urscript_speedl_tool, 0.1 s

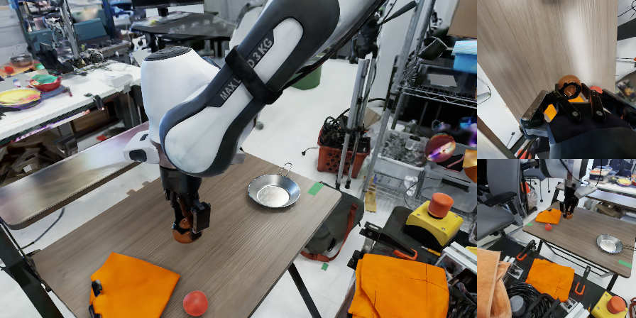R -102 473 455, 0 100 -1, 61 -1 -79, 59. Camera 562, 0 56 83, 100 0 0

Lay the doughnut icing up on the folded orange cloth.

speedl(in_tool([-0.107, 0.012, 0.000, 0.03, 0.03, 0.16]), a=5)
rq_move(201)
